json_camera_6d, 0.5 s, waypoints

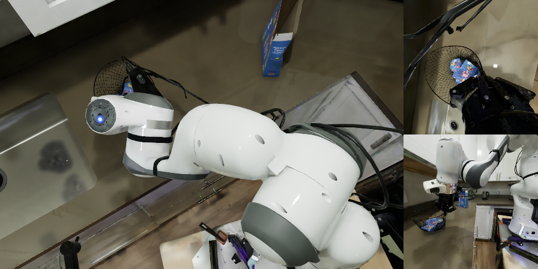R -175 -67 1046, 9 -9 99, 62 79 1, 4. Camera 1068, 0 -35 -94
{"arm": {"position": [-0.175, -0.067, 1.046], "rotation": [0.782, -0.609, -0.128, 0.616, 0.788, 0.014], "gripper": 0.004}}

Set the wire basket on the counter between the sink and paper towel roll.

{"arm": {"position": [-0.083, -0.159, 1.074], "rotation": [0.832, -0.537, -0.142, 0.542, 0.840, 0.002], "gripper": 0.000}}
